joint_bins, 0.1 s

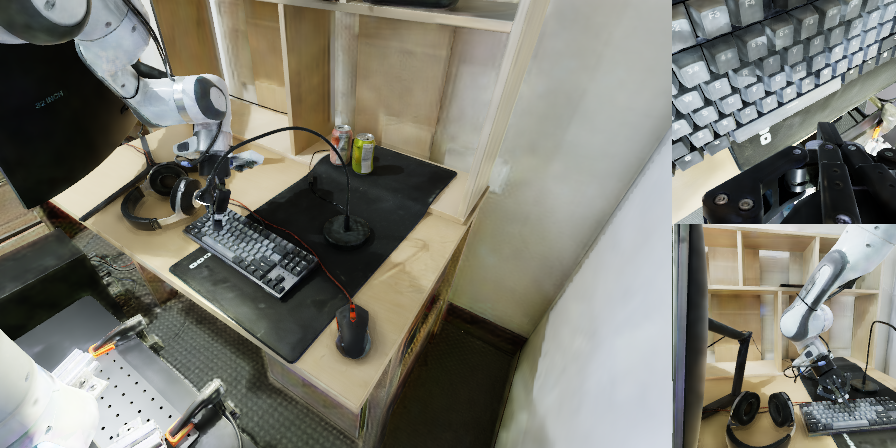R joints 21 36 2 -103 -13 99 -136, 448 127 83, -50 -42 -75, -13 -83 55, 0. Camera 94 -466 628, 62 44 -65, 58 -82 0

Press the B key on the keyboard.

128 130 128 129 128 129 128 1
